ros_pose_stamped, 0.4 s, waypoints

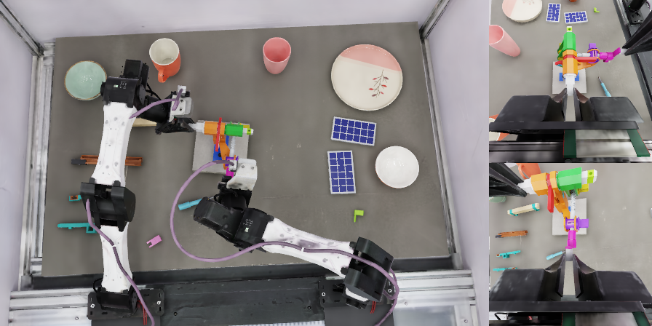R 261 18 168, 79 4 -62, -12 -97 -21, 14. L 428 108 183, -14 -84 -52, -99 14 3, 13. Camera -14 -11 1441, 26 -1 -97, -5 -100 0
right_pose: {position: {x: 0.2611, y: 0.0185, z: 0.1685}, orientation: {x: -0.893, y: 0.102, z: -0.433, w: 0.070}}
right_gripper: {position: 0.0138}
left_pose: {position: {x: 0.4275, y: 0.1080, z: 0.1832}, orientation: {x: 0.578, y: -0.653, z: 0.310, w: 0.378}}
left_gripper: {position: 0.0126}

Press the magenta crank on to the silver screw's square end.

right_pose: {position: {x: 0.2624, y: 0.0524, z: 0.1493}, orientation: {x: -0.890, y: 0.112, z: -0.430, w: 0.101}}
right_gripper: {position: 0.0000}
left_pose: {position: {x: 0.4278, y: 0.1081, z: 0.1834}, orientation: {x: 0.580, y: -0.652, z: 0.311, w: 0.376}}
left_gripper: {position: 0.0000}
